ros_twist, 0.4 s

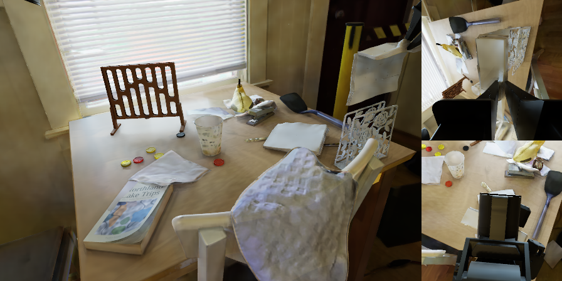R 289 -2 317, 53 -1 -85, -79 34 -50, 7. Camera 172 721 440, 63 -61 -48, -72 -69 -8

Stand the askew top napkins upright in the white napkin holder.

twist: {linear: {x: 0.002, y: 0.006, z: -0.057}, angular: {x: 0.07, y: -0.03, z: 0.03}}
gripper: {position: 0.000}
